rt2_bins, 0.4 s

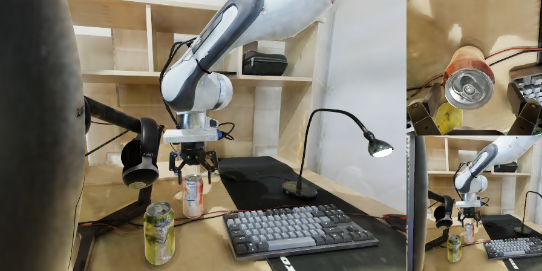R 611 328 103, -8 -4 -100, -25 -97 6, 88. Camera 126 381 338, 97 -16 -16, -16 -99 0

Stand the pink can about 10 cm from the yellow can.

0 129 128 128 128 127 128 0
